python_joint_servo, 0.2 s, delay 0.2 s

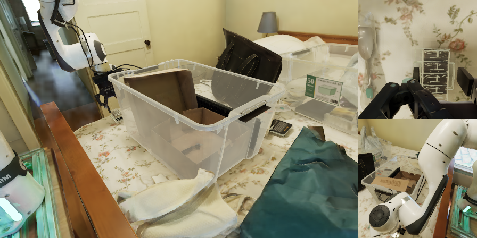R joints 35 37 14 -112 -31 136 -19, 407 399 70, 9 -25 -96, -100 -3 -8, 55. Camera 189 -557 538, 44 74 -51, 84 -54 -5
arm.servo_j([0.610, 0.646, 0.246, -1.963, -0.536, 2.378, -0.335])
arm.gripper.move(0.055)

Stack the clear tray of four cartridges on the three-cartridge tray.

arm.servo_j([0.590, 0.491, 0.303, -1.936, -0.441, 2.197, -0.414])
arm.gripper.move(0.054)
